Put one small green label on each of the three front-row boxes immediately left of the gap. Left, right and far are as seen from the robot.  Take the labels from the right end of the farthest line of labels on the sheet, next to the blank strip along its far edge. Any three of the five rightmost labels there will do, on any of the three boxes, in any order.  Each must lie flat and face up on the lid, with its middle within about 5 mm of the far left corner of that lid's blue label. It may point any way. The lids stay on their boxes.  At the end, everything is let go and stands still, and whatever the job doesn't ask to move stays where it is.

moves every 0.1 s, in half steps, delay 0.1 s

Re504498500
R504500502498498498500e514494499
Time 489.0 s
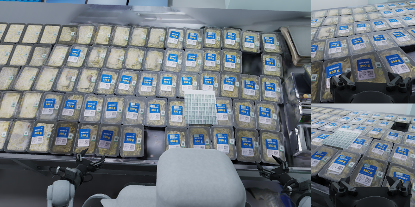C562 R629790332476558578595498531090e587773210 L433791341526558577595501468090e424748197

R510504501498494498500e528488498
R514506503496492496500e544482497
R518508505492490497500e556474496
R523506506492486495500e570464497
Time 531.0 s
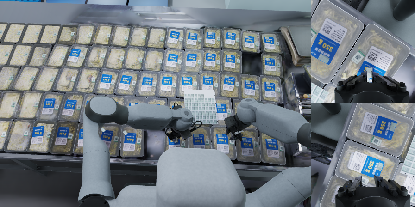C562 R595800361500600500467500594032e627660301 L529815361500600500413500451012e449707350

L498472502
L500472504
L500478502
L500482502
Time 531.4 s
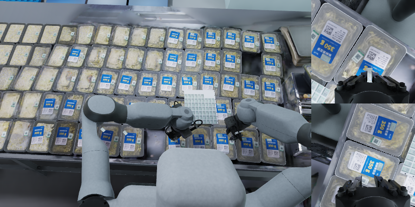C562 R595800361500600500467500594032e627660301 L529811361500600500413500451012e448705350

L498488502
L498492502
L498496502
L500496502
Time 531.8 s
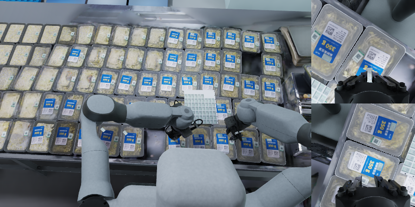C562 R595800361500600500467500594032e627660301 L529810361500600500413500451012e447704350

L500496502
L500496502
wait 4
L486498503500498500500
L474496504
L446494508500494500500
L426494509500494502500
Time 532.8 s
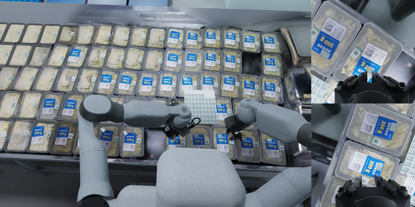C562 R595800361500600500467500594032e627660301 L525809362501600500414501449012e443703349

L397494514500492502500
L383490513500490500500
L371492516500488500500
L373492515500490500500
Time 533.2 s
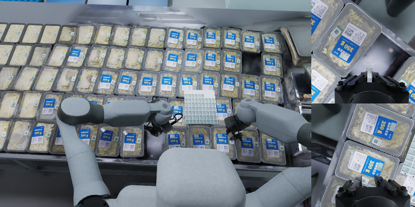C562 R595800361500600500467500594032e627660301 L503807366500600500418500443012e425699344

L373494515498490500500e408474447
L375494515500490500500e414476442
L373496515500488500500
L373500513500488500500
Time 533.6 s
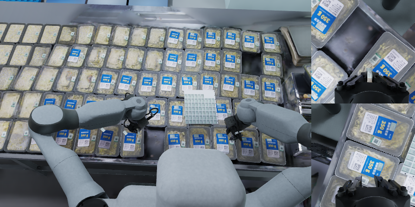C562 R595800361500600500467500594032e627660301 L477805370500600500422500437012e406695332

L373504517500488500500
L375504517498488500500
L371506520500488500500
L369508522500488502500
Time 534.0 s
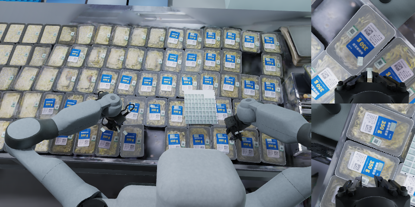C562 R595800361500600500467500594032e627660301 L451805373501600500428500431012e391695319

L369512520500486502500
L369512522500486500500
L369514520500486500500
L367514520500486502500
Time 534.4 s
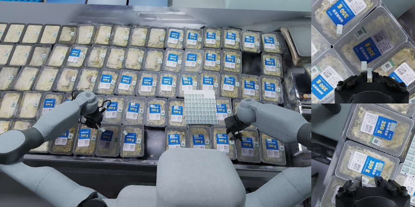C562 R595800361500600500467500594032e627660301 L425808377500600500434500425012e383696308

L389514516500490500500
L409512515500492500500
L440510508500494500500
L462506503
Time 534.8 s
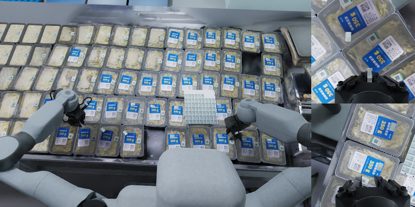C562 R595800361500600500467500594032e627660301 L405809381501600500439501421012e380698303

L482504499
L492504499
L500504498
L500504498
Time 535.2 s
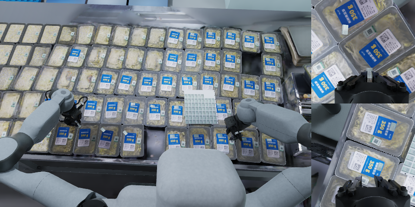C562 R595800361500600500467500594032e627660301 L401810381501600501440501420012e380698302

L500504498
hold
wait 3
L500508496
L499516492
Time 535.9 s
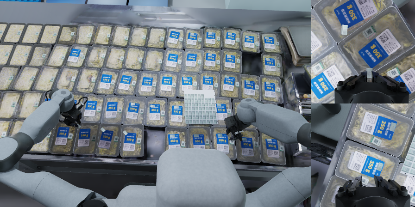C562 R595800361500600500467500594032e627660301 L401810381501600500439501420012e380698302

L499522490
L497524490
L497520492
L498516496
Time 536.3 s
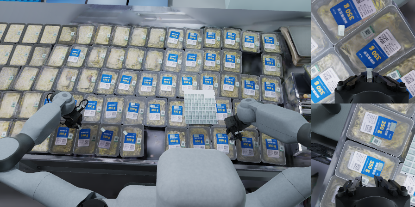C562 R595800361500600500467500594032e627660301 L401814379501600500439501421012e380699302

L498512500
L500510500
L500504500
hold
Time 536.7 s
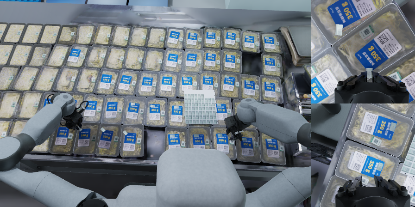C562 R595800361500600500467500594032e627660301 L401817379501600500439501421012e380700303

hold
hold
L500500500500498502514
L500500500500498502514
L502500500500500500510
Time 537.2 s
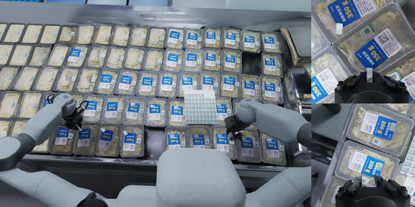C562 R595800361500600500467500594032e627660301 L401817379500600500440500420019e380700303

hold
hold
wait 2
L500492500
L500486500
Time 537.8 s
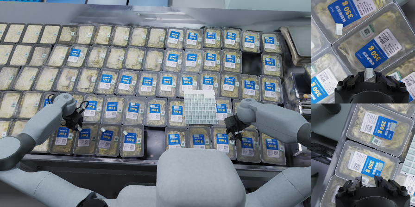C562 R595800361500600500467500594032e627660301 L401817379500600500440500420024e380700303

L496478500
L494474500
L488456503
L484440503
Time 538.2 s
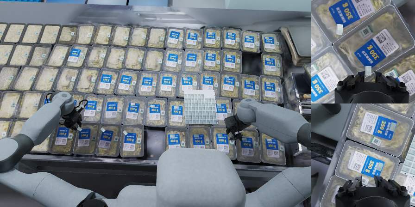C562 R595800361500600500467500594032e627660301 L400812378500600500440500420025e380699301

L482434507
L484438505
L488456505
L494472504
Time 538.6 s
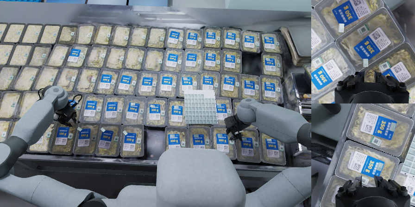C562 R595800361500600500467500594032e627660301 L396801379500600500440500420025e378697297

L496488500
L498494500
hold
hold
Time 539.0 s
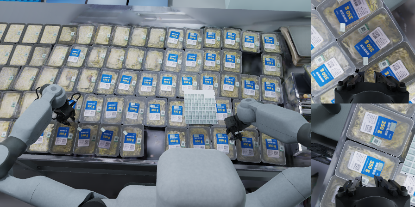C562 R595800361500600500467500594032e627660301 L396798379500600500440500420025e377696296

hold
hold
hold
hold
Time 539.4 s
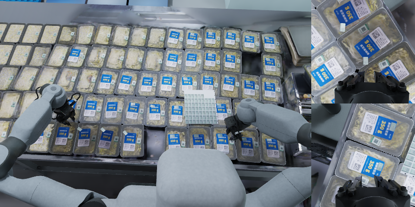C562 R595800361500600500467500594032e627660301 L396798379500600500440500420025e377696296

hold
hold
hold
hold
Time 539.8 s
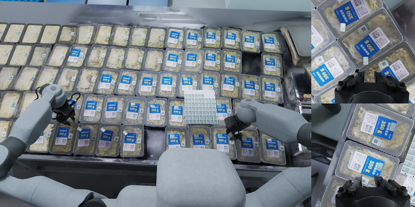C562 R595800361500600500467500594032e627660301 L396798379500600500440500420025e377696296

hold
hold
hold
hold
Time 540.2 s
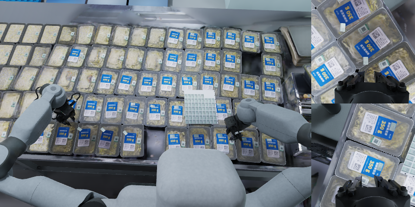C562 R595800361500600500467500594032e627660301 L396798379500600500440500420025e377696296

done
